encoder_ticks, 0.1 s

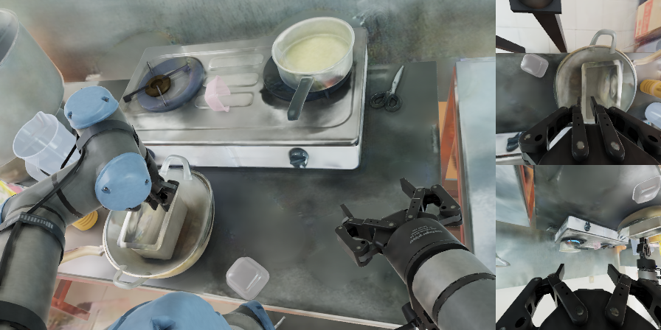R joints 10 -47 -152 -37 33 -130, 307 1 310, 78 46 -43, -51 86 0, 87. L joints -51 -73 -130 -65 95 -141, 340 438 173, -2 10 -99, 2 99 10, 22. Camera 11 -23 843, 51 34 -79, 20 -94 -27
2164,1516,322,1630,2418,565,87,1464,1220,567,1311,3133,442,22

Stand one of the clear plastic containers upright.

2164,1516,322,1630,2418,565,88,1441,1177,624,1297,3129,500,22
